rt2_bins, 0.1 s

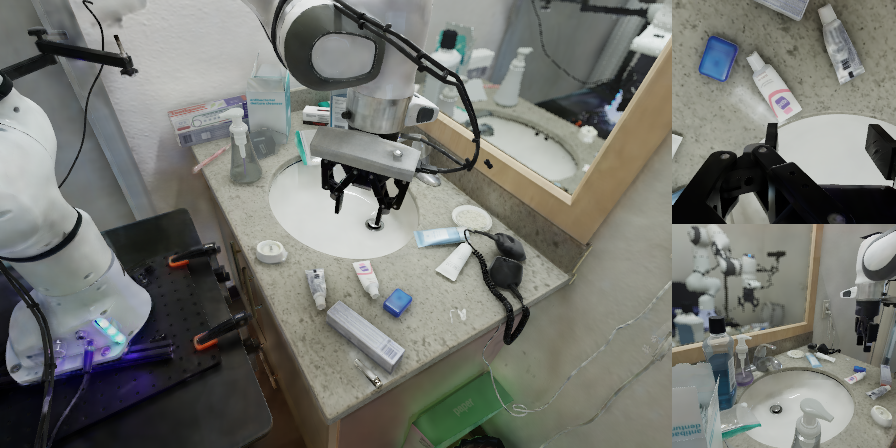R 435 -140 155, -10 -2 -99, -65 76 5, 67. Camera 164 -511 570, 38 61 -69, 87 -50 3

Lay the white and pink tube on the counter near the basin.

0 129 123 117 129 125 147 99
